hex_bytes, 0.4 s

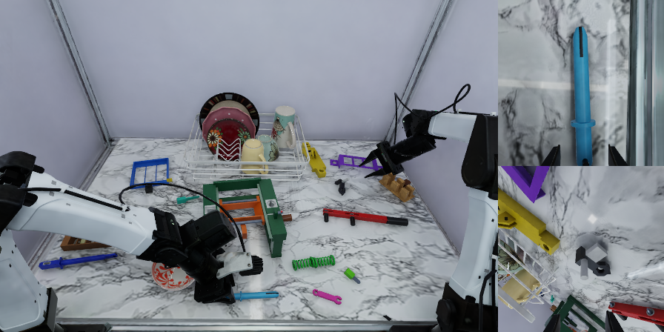R 377 551 649, -59 77 25, 40 54 -74, 34. L -34 616 289, 48 88 -4, 7 -9 -99, 38. Camera 652, 1 64 77, 100 -2 0

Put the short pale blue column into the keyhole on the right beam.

800800800800800800A2680580186280080080095A
